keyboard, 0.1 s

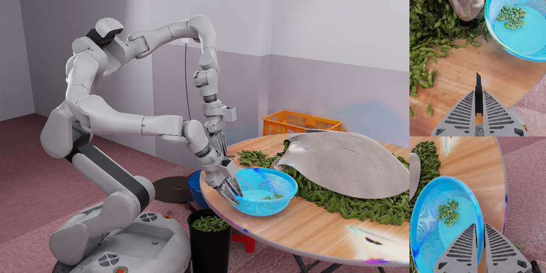R 118 752 1404, 51 84 18, -58 49 -65, 16. L 77 721 1740, 21 97 -10, -45 0 -89, 13. Camera 825, 0 34 94, 100 0 0

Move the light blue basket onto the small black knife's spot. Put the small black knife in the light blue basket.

R> a2 r3 x16 L> d2 r9 s1 e1 x7
